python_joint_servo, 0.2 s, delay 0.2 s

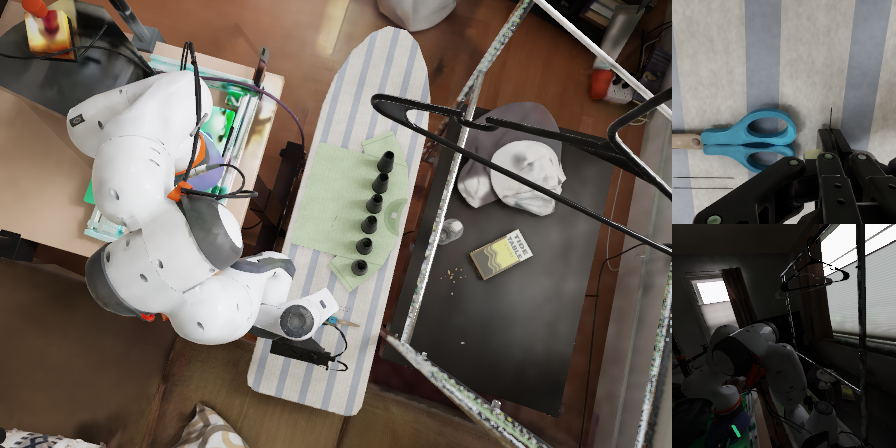R joints -52 50 7 -127 -50 174 -92, 374 -279 147, 0 0 -100, -100 -6 0, 1. Camera 435 -202 1425, -5 15 -99, 95 30 0
arm.servo_j([-0.905, 0.869, 0.123, -2.210, -0.871, 3.035, -1.607])
arm.gripper.move(0.001)

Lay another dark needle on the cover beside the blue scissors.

arm.servo_j([-0.907, 0.865, 0.125, -2.213, -0.870, 3.033, -1.608])
arm.gripper.move(0.016)
